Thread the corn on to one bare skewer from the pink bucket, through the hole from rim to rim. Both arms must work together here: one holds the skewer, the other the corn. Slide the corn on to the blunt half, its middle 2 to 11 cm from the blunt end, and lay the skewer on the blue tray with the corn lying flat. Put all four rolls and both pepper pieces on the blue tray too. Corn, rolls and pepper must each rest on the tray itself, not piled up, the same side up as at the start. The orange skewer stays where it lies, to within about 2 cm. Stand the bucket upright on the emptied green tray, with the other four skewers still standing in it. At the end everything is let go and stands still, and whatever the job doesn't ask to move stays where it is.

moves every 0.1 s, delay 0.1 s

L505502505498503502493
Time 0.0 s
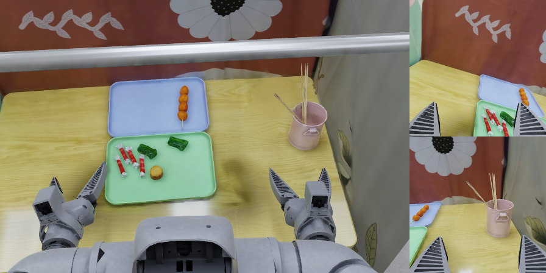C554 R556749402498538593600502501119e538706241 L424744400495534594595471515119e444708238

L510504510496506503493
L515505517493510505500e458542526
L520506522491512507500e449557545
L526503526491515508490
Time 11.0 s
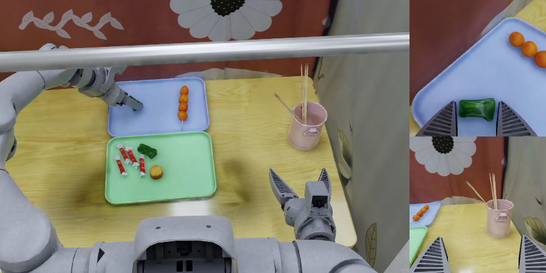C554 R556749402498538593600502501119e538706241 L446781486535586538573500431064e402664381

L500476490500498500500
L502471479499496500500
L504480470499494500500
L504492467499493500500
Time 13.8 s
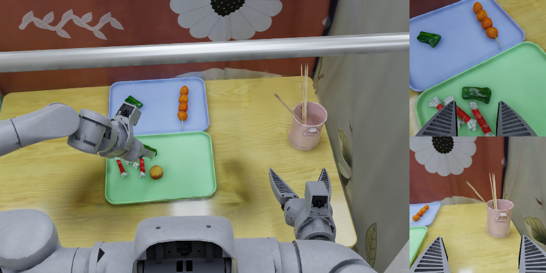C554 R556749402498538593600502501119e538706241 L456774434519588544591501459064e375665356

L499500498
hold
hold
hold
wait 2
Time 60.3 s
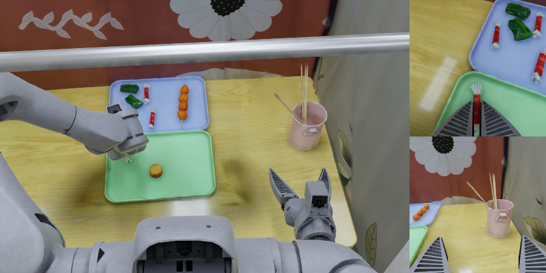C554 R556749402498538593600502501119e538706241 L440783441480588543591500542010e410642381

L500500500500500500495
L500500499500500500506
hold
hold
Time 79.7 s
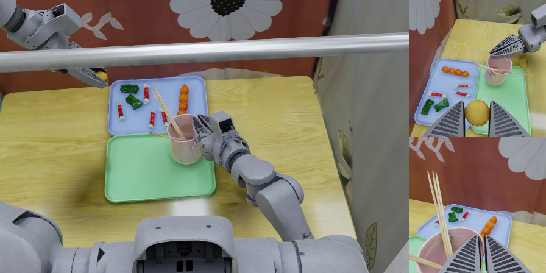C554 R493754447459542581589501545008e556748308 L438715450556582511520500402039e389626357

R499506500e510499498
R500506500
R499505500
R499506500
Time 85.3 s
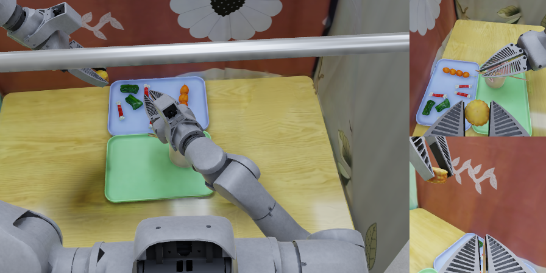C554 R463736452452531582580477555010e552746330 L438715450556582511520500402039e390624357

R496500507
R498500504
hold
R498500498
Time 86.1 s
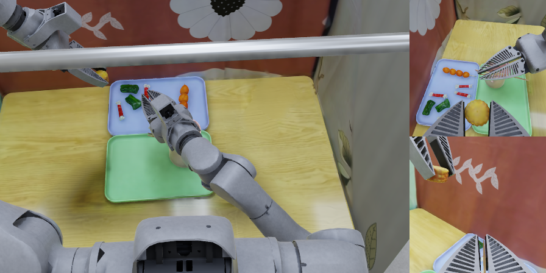C554 R461737452453530583580476555010e553746330 L438715450556582511520500402039e390624357

R500506496
R500506496
R501505496
R502506496
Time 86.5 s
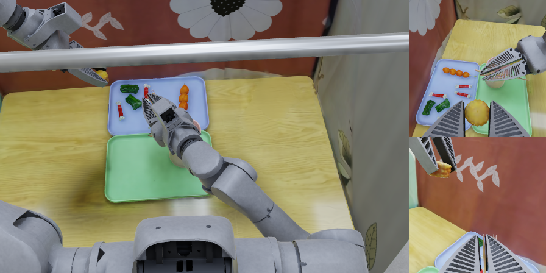C554 R461738451452531582580477555010e554746329 L438715450556582511520500402039e390624357

R501505496
R501504498
hold
hold
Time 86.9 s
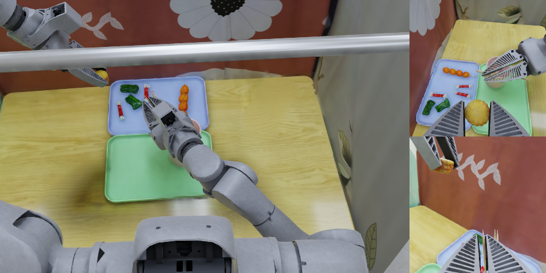C554 R461740450452531582580477555010e556746328 L438715450556582511520500402039e390624357

hold
R503504498499496501500
R504507496498493502500
R508512495497490503500
R508514493496488503500
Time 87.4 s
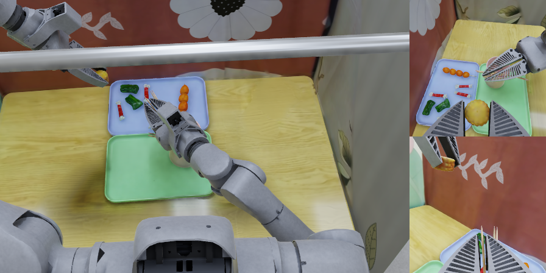C554 R462741448443531577575481563010e562745328 L438715450556582511520500402039e390624357

R508512496497492501500
R507510497498493501500
R505509496497493502500
R507510497497494501500
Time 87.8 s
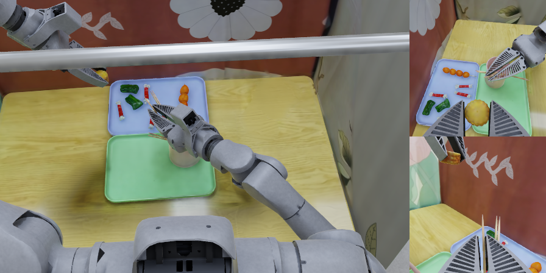C554 R465745447434532568567485572010e571743328 L438715450556582511520500402039e390624357

R505508497498494501500
R504505499499496501500
R503504499499497501500
R503504498498496501500
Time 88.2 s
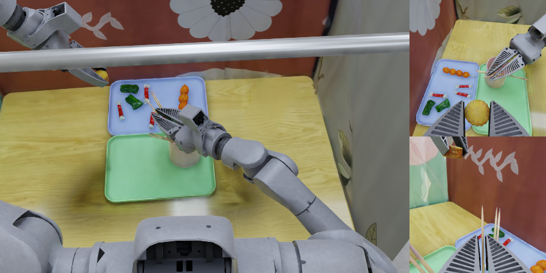C554 R466748446429532563563487577010e576742328 L438715450556582511520500402039e390624357

R504505498498496501500
R504504499499496501500
R502502500499498501490
R502500501499500501490
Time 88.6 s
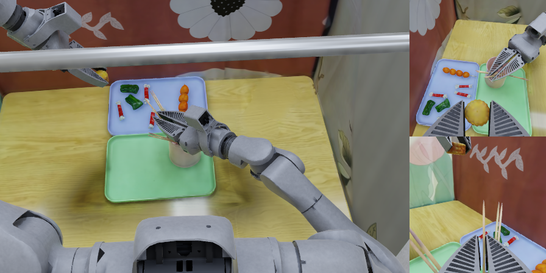C554 R467750445426533559559490580002e578741328 L438715450556582511520500402039e390624357

hold
hold
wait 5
R496493502
R493487504501500501499
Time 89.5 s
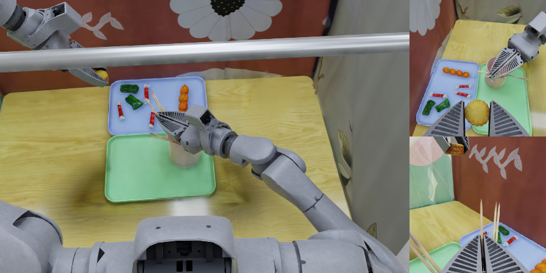C554 R467749445426533558559491580002e577741329 L438715450556582511520500402039e390624357

R489476507
R486470508502500502499
R485465508503500503499
R486465507503501502499
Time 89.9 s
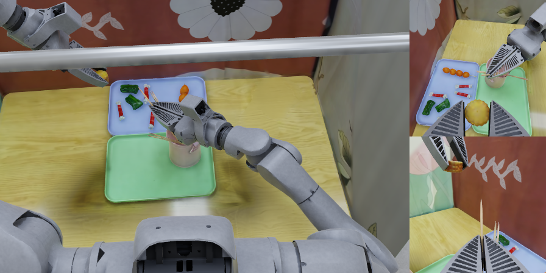C554 R463739448425529560560491580002e573741333 L438715450556582511520500402039e390624357

R490461505506506502499
R492457504510511503499
R494460501512512502499
R496464499512511500499
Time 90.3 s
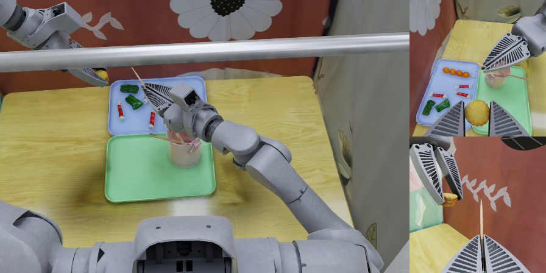C554 R460723450433519572570483569002e567743334 L438715450556582511520500402039e390624357

R499475501514509496499
R500484503515506493499e502500498
R501489505516504491499
R501493505516504489499
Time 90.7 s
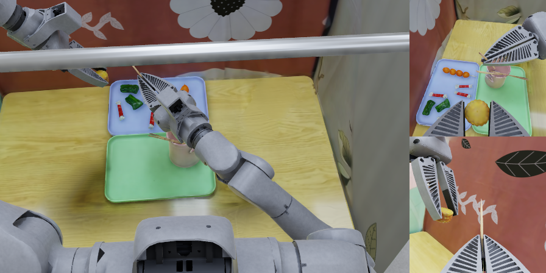C554 R459716451442509581574464557002e566743333 L438715450556582511520500402039e390624357

R503496506516504488499
R503494507516504489499
R503495507516503489499
R502495507516503489499
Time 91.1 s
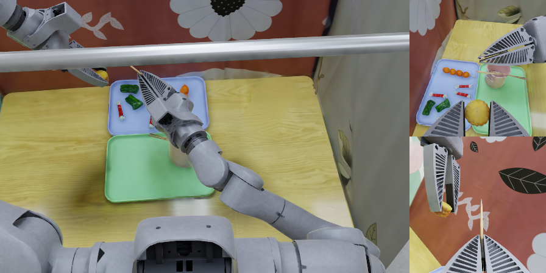C554 R460716453447500585568441543002e571741335 L438715450556582511520500402039e390624357

R503495507517504488499
R502494506517504489499
R502494506516503489499
R502495506516503489499
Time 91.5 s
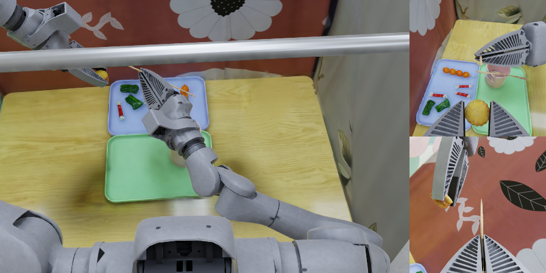C554 R461715455450489586559423524002e574739338 L438715450556582511520500402039e390624357

R502495506516503488499
R501495505515503487499
R501495505513503486499
R502497505511504485499e503494510
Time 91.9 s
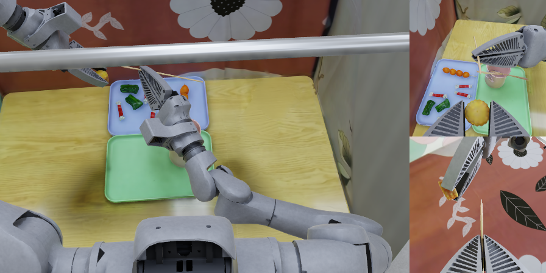C554 R461714457451480585544410505002e576737342 L438715450556582511520500402039e390624357

R501498503508503483499e505492512
R499501501504503481499
R500498500501503482499
R500496500499503483499
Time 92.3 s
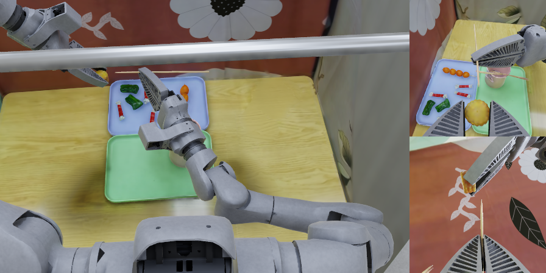C554 R460717456449490586518402499002e578733347 L438715450556582511520500402039e390624357

R501493501500502489499
R501491502500502492499
R499497500499502489499
R500493501500501494499
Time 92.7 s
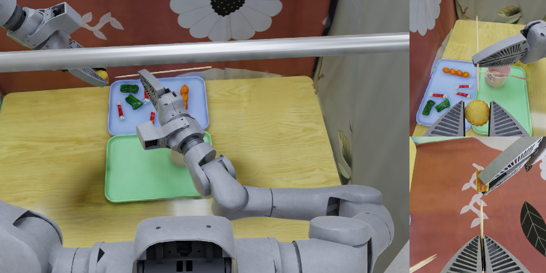C554 R460719456451502587501400502002e579729354 L438715450556582511520500402039e390624357

R501489502e499500501
R500495500e499503497
R499501498
hold
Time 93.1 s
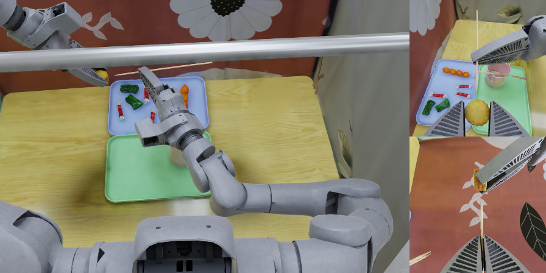C554 R460716456451501587500400501002e578728356 L438715450556582511520500402039e390624357

hold
R496500499
R493501498
R492500499
R493499499
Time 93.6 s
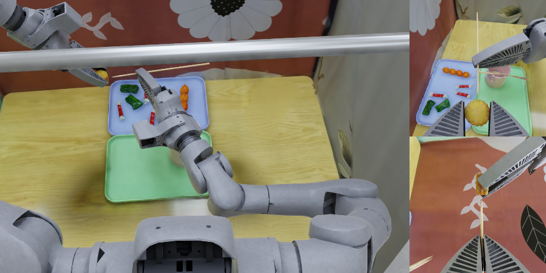C554 R458717456451501587500400501002e576728356 L438715450556582511520500402039e390624357

R493498499e492507496
R492498500e491508495
R489502497
R487500497
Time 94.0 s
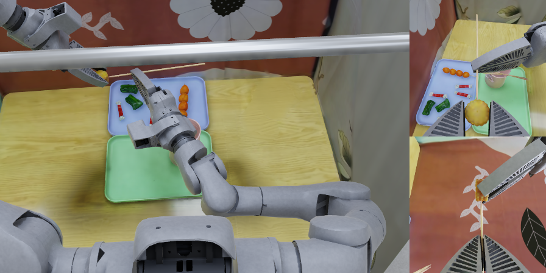C554 R454716455451501587500400501002e572730356 L438715450556582511520500402039e390624357

R486499497
R485499497e485508496
R491499498e489508493
R491501497
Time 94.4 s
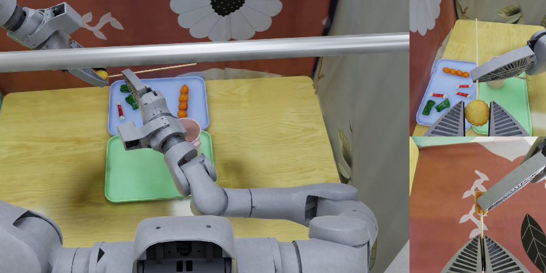C554 R449716454451501587500400501002e567732356 L438715450556582511520500402039e390624357

R491501498
R491500498
R494499499
R495499499e494506492
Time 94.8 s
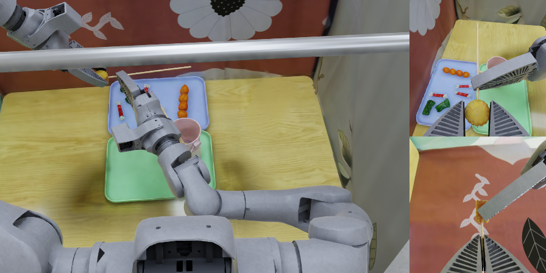C554 R446717453451501587500400501002e564734355 L438715450556582511520500402039e390624357

R495499499e493507491
R494502498
R494501499
R495500499
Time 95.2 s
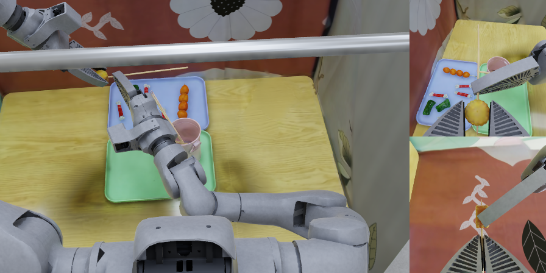C554 R444716453451501587500400501002e562735353 L438715450556582512520500402039e390624357

R498499499
Re500503495
Re500503495
hold
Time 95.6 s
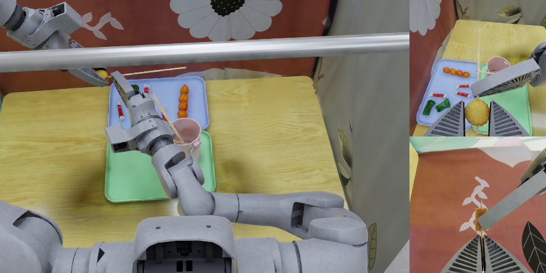C554 R444716453451501587500400501002e561736353 L438715450556582511520500402039e390624357

hold
hold
R500500501500500500535
R500500501500499500535
